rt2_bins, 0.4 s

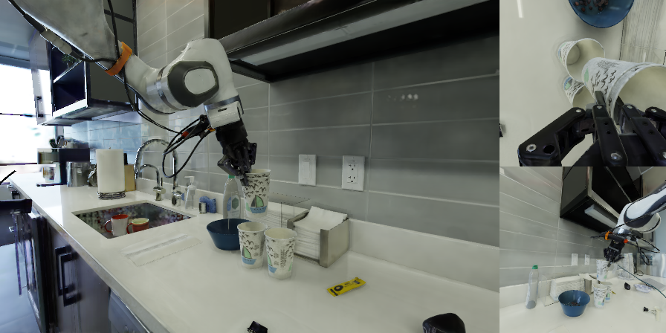R 581 9 257, 38 0 -92, 92 0 38, 10. Camera 104 -437 348, 74 67 -8, 67 -74 0

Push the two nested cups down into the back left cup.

0 128 136 128 128 137 128 224
